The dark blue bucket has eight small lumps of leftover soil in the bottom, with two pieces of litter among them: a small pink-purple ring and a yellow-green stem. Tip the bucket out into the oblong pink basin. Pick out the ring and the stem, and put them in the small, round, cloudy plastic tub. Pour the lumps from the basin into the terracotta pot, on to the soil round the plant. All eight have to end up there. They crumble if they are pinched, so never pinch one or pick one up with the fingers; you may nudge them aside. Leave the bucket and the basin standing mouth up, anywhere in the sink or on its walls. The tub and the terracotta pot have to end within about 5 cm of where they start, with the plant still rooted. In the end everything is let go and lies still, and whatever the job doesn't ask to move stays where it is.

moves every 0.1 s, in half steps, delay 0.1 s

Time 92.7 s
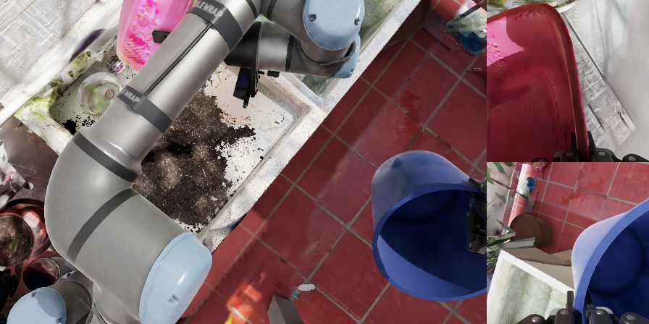C581 R588637263516589543469546417011 L465647327401507513485454412010

L415460301542446444490
L417476277545442432490
L426498264548440422490
L443522259547440412490
L464544266547444406490
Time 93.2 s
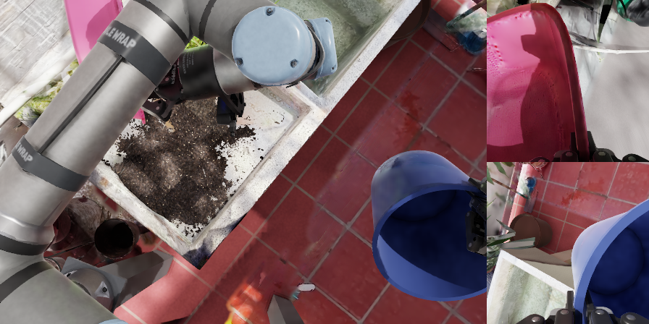C581 R588637263516589543469546417011 L451642294409540489503479402010

L487562280546448400490
L509574298544456398490
L529578322542462400490
L543576347539470405490
L550568374534478413490
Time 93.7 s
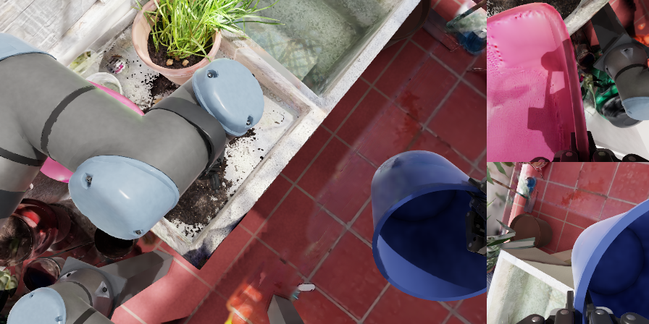C581 R588637263516589543469546417011 L450650265441579484520495402010

L552558398532484423490
L548544422526490436490
L537532445519494454490
L525520466513498471490
L514512481508498483490
